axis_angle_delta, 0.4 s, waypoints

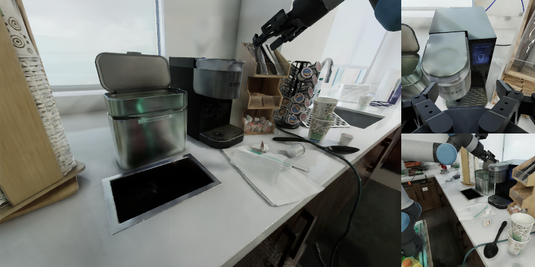R 612 7 370, 78 5 -62, 6 -100 0, 85. Camera 264 484 324, 73 -53 -42, -57 -82 5

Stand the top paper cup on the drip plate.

position: -4.5 -17.8 -9.8; rotation: -0.13 -0.40 -0.91 16.4; gripper: 8.5
